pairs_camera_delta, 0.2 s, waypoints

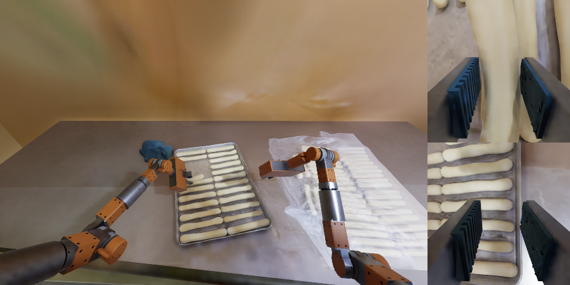R 251 159 826, -27 42 86, 96 5 28, 28. L -134 209 972, 42 41 81, 17 84 -51, 28. Base. Camera 866, 0 -78 -63

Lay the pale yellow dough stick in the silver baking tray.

R: position x=+0 y=+0 z=+0 grip=-1 | L: position x=+18 y=-14 z=+14 rotation rx=+4.1 ry=+3.7 rz=+5.6 grip=-1 | base forward=+0 left=+0 turn_left=+0.0
